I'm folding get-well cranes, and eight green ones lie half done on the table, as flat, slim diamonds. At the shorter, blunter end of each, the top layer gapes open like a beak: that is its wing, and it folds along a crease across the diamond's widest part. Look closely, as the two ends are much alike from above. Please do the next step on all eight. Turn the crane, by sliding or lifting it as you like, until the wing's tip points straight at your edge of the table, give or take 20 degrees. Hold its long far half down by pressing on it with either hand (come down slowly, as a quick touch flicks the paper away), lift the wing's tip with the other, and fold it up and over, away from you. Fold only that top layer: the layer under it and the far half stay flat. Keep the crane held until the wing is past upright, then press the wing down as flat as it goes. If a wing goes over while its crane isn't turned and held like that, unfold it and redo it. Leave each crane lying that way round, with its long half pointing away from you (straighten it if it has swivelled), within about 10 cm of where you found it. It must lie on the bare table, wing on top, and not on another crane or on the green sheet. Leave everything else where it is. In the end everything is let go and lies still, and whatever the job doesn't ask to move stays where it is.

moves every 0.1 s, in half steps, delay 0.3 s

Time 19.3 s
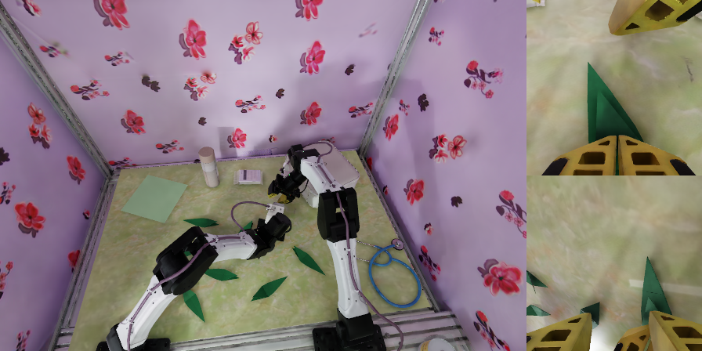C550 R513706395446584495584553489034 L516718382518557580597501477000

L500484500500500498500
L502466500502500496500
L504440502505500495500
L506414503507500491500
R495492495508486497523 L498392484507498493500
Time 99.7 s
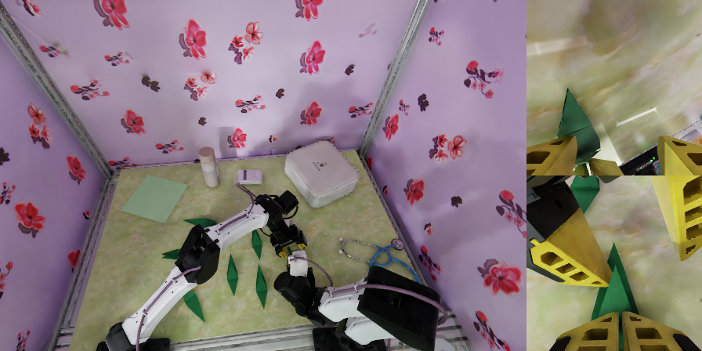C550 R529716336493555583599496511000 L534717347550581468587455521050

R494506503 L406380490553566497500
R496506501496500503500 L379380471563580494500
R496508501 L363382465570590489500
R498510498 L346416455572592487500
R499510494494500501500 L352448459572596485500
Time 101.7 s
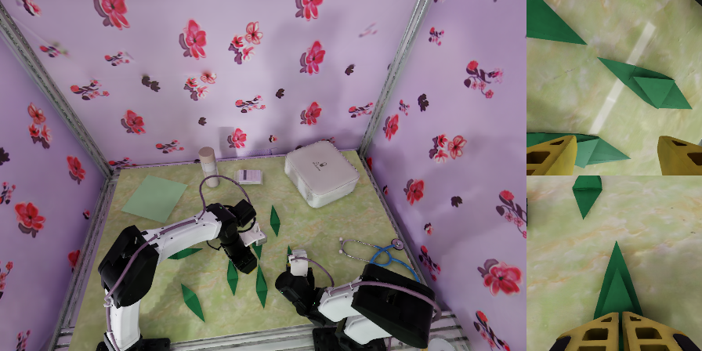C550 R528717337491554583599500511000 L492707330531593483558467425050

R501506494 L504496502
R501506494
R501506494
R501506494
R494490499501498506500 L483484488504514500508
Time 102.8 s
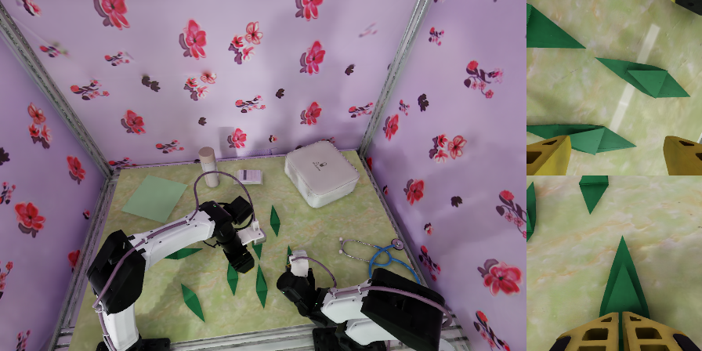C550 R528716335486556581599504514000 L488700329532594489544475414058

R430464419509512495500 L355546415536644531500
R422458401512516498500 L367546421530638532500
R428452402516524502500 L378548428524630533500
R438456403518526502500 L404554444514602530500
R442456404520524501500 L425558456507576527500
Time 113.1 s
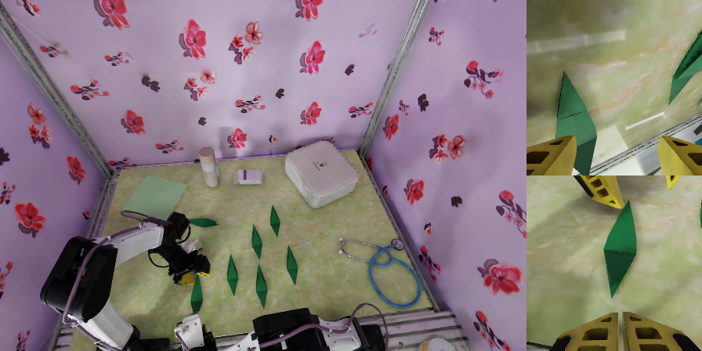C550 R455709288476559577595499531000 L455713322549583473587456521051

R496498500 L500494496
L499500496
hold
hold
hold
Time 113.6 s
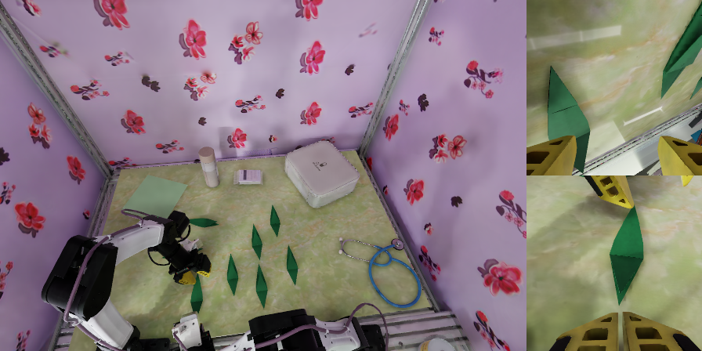C550 R453710289475557578595500531000 L456712322551581471586454521051

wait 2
R499510492 L500510502496500503500
R496520485 L500522500491500505500
R498528488 L500526498489500505500
R500532496 L501526494489500505500
R501524504 L502518496
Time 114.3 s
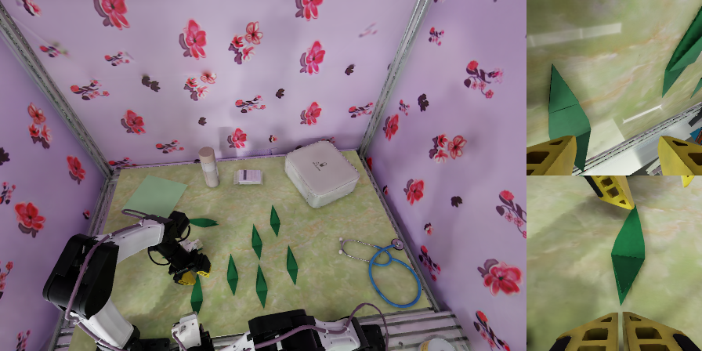C550 R453710289475557578595500531000 L456712322551581469586454522051

R501518508 L502516500
R503516510 L502514502
R508518519 L502514502
R510514519 L503514504
R510512515 L503514504
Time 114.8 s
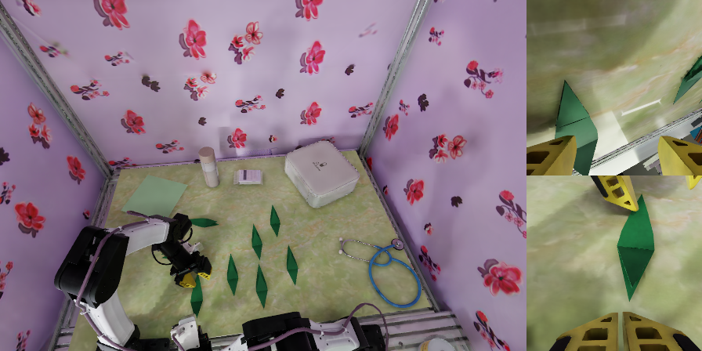C550 R451714288474557578595501531000 L455716321549579464587457525051

R509508507 L503512504
R510508501 L504510502
R512508501 L504510502
R512508501 L502510502
R510504501 L502510502
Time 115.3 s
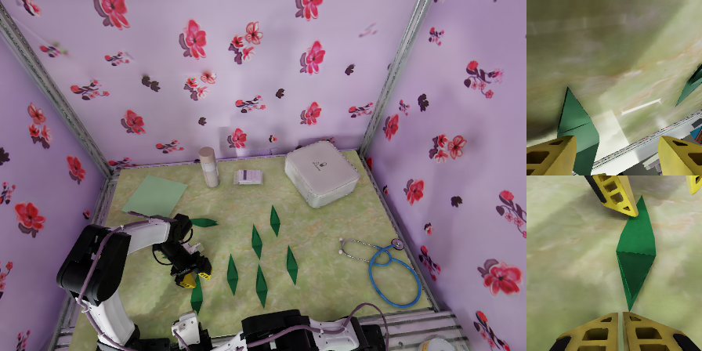C550 R451715291474557578595501531000 L455717321549579464587458525051

L502508500
L500508498
R500496500 L499506496
R498496500 L499506496
R498496500 L499506496
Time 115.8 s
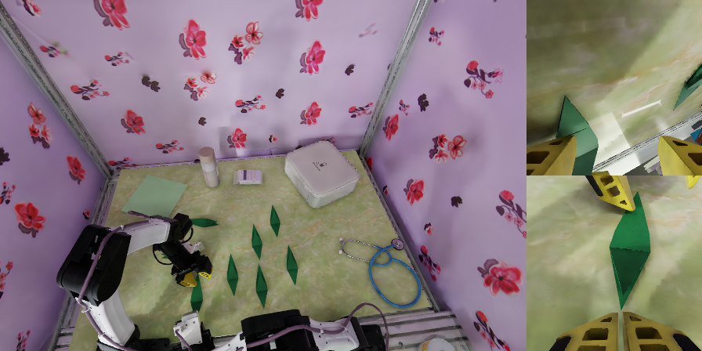C550 R452717291475557578595499531000 L456717322550580465587457524051

R498494500 L499506496
R498494500 L499506496
R498494500 L499506496
R498494500 L499506496
R498496500 L499506496
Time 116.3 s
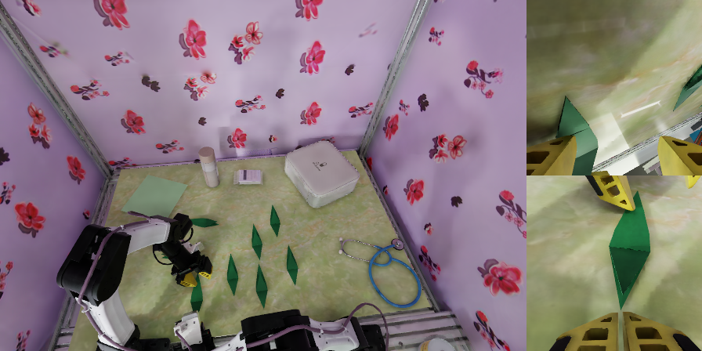C550 R452717291475557578595499531000 L456718322550580465587457525050

R498496500 L499506496
R498496500 L499504496
R498496498 L499506496
R498496498 L499506496
R498496498 L499506496
R498496498 L499506496
R498496498 L499506496
L499506496
L499506496
L499506496
L499506496
R499498506 L500504498
R498500514 L500504500
R497498522 L500504502
R497500528 L500504500
R498496528 L500504502
R499492526 L500504502
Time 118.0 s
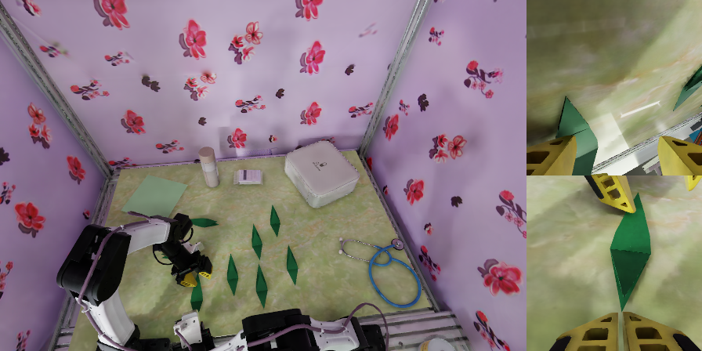C550 R452716292475557578595500531000 L456718322550580465587457525050

R499488526502500498500 L500504500
R497484528 L500504500
R496484536504500500500 L500504502
R493484541506498501500 L500504500
R490492547508498501500 L500504500
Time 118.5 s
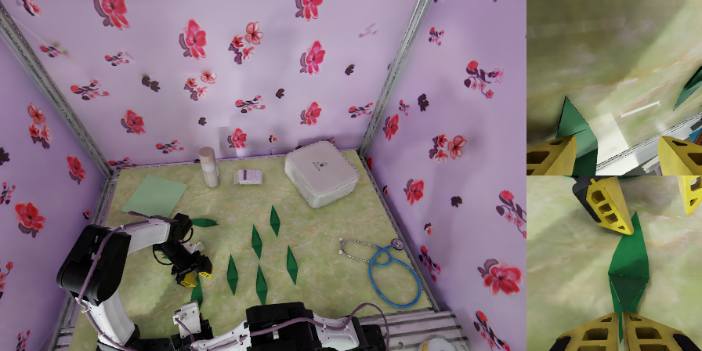C550 R451713297476557578595500530000 L456718322550580465587457525050

R490500549508498501500 L500504502
R490512545508498501500 L500504500
R493516541508498501500 L500504500
R492520531506498501500 L500504500
R493522523506498501500 L500504500
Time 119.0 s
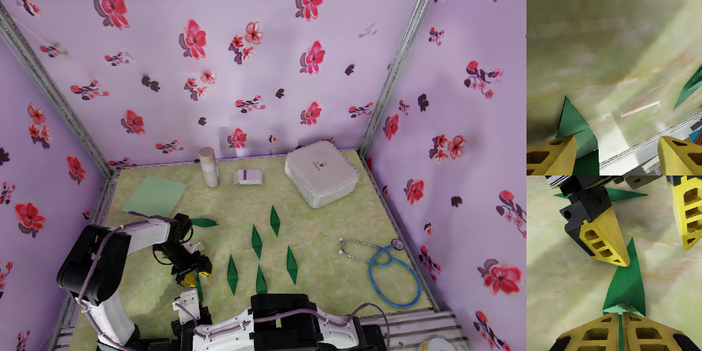C550 R450711305476556579596500529000 L456718322550580465587457525050

R494522515 L500504502
R499526510 L500504500
R501526506 L500504502
R503526504 L500504500
R505526505 L497492506504502500500
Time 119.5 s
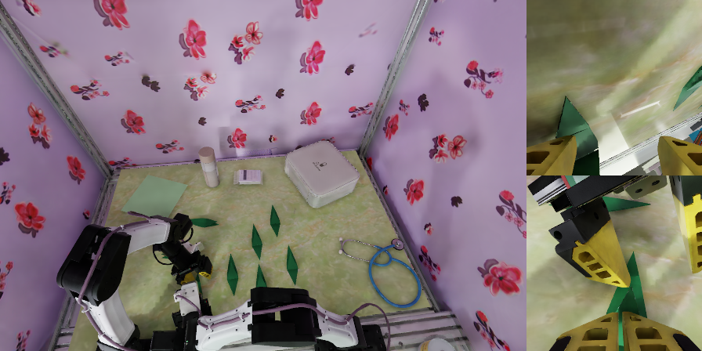C550 R449712310474554580595501530000 L456718322550580465587457525050

R505526505 L495478509510502499500
R505526505 L480464516504502500500
R505528505 L465450522500502502500
R507530505 L466442530498490514508
R507530505501500494500 L470446529495478526508
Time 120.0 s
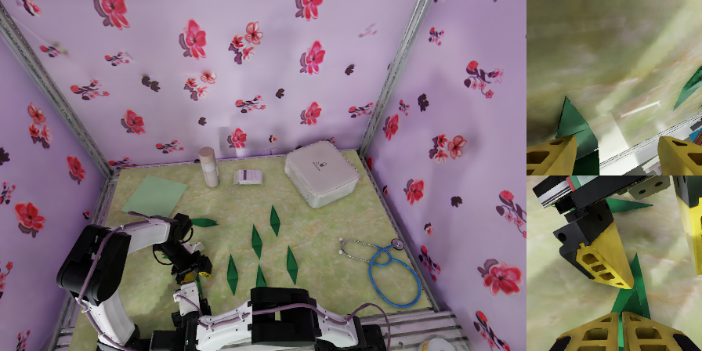C550 R448712310474554580595502530000 L456718322550580465587457525050

R505530505499500494500 L475454537488454545505
R503524504497500496500 L473452555486432561500
R502524502495500495500 L473450589491414569500
R502526500495500495500 L468452609495402572500
R506528497495500495500 L461464630499394570500
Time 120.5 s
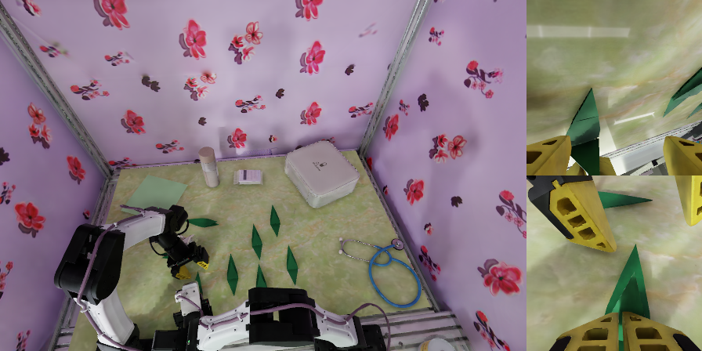C550 R449714311474554580595501531000 L451714330545584469587468538057

R509528495495498495500 L456480642497388568500
R507526495495498495500 L452496655500386564500
R505522495495500495500 L451500665507388559500
R500516496 L453496633508408549500
R500516496 L458492595507428539500
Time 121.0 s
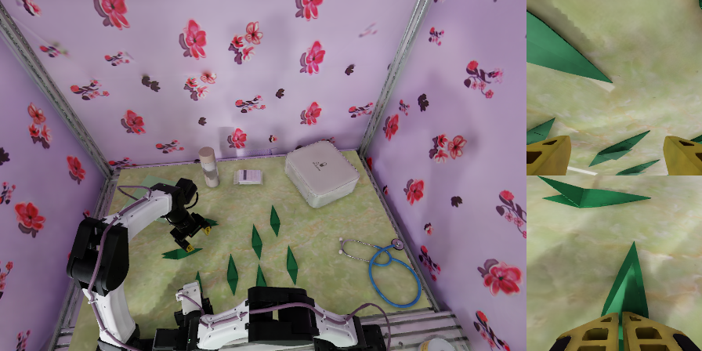C550 R450716311475555580595500530000 L447709360520598492552496585058

R500516496 L461488539500454528500
R500514496 L467486508498472520500
R498508498 L473486493496486516500
R496502498 L477486493497492512500
L478486495499494512500
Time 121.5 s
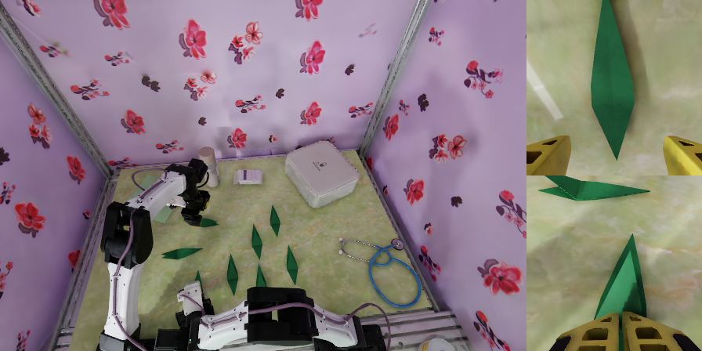C550 R450717311475556579595499530000 L443710380504600502516497599058

L480486496499496512500
L484486498499498510500
L490488501
L494494501
hold
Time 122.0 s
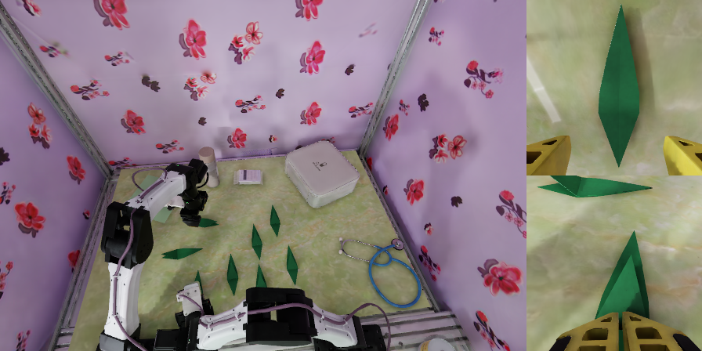C550 R449717311475556579595499530000 L441710379500600501512499599058

hold
hold
hold
hold
hold
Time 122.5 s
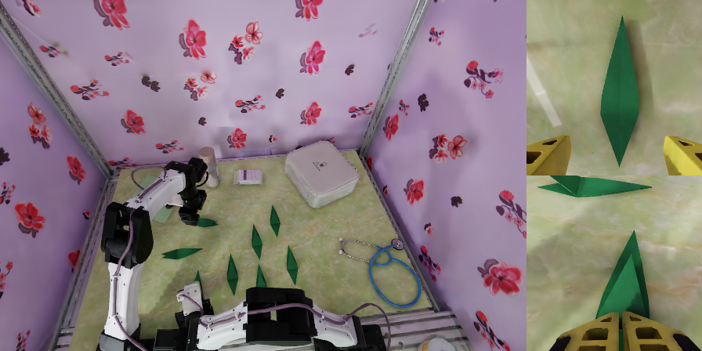C550 R449717311475557579595500530000 L440708379497600501512500599058

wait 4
R496484500500498504500 L501526504
R494468499499498508500 L503554508499500496500
R490444499499498512500 L503568508
R488420499500498516500 L503574504
R496416514498502514500 L504562500
R504412531502504514500 L503546504
R526422568503510508500 L503534504503502494500
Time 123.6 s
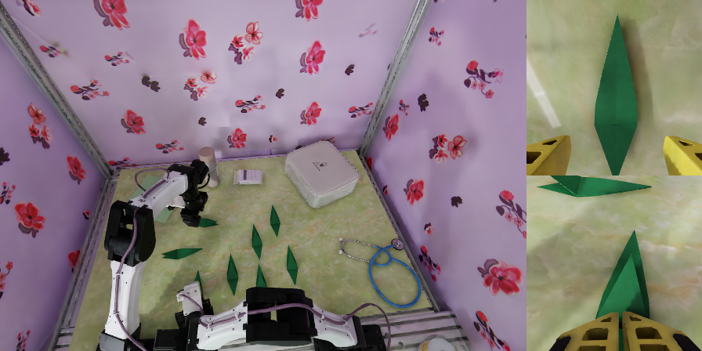C550 R449717311475557578595500530000 L440714380497600500512501599058

R544434596503514504500 L504530502
R562450613504516499500 L502526498
R566462615504516497500 L500524496
R556466600504512499500 L501520494
R543466588506508501500 L501518492
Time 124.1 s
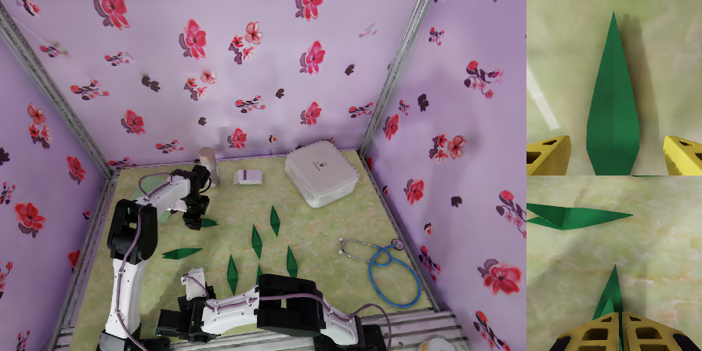C550 R454711321480559578597503523000 L440719381497600500512500599058

R527462562507504505500 L501518492
R513460544509500507500 L501518492
R499456522509498511500 L501514494
R493454511509496511500 L500508498
R491452507509496511500
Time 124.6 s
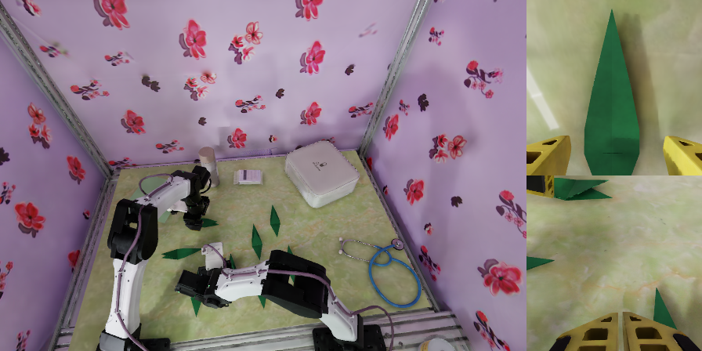C550 R466713339494561579599495512000 L441721381498600500512500599058

R491450507509498511500
R493450507509498511500
R493450507509498511500
R493456507509498511500
R495470507507500509500
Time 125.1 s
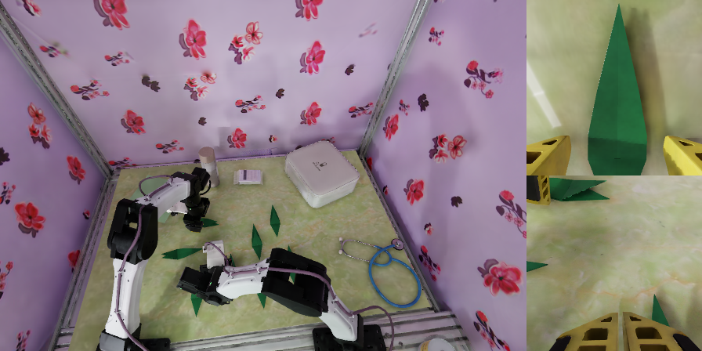C550 R467713340493562579599494513000 L441722380499600499513501599058

R499488506506500503500
R503500504
R506500503
R504500502
R504500502
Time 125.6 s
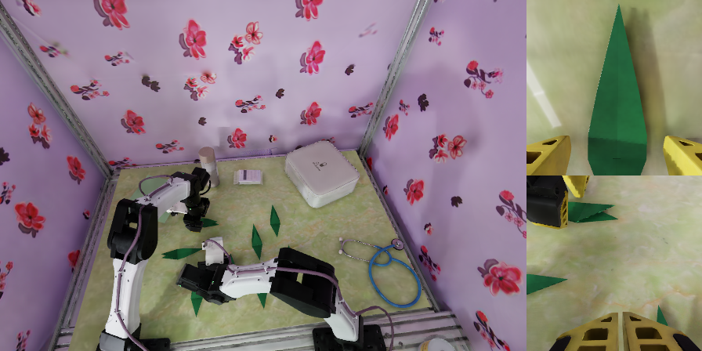C550 R465707341488559580599500515000 L441722380499600499513501599058

hold
hold
hold
hold
L498502500500500500495
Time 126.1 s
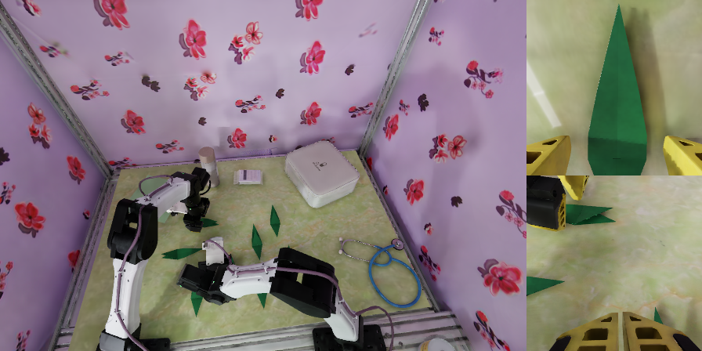C550 R465707341489558581599499514000 L441722380499600499513501599058

L498502500500500500495
L498500500502500500494
L498500502502500502494
L498502500502500502494
L498500500502498502494
L498500502502498502494
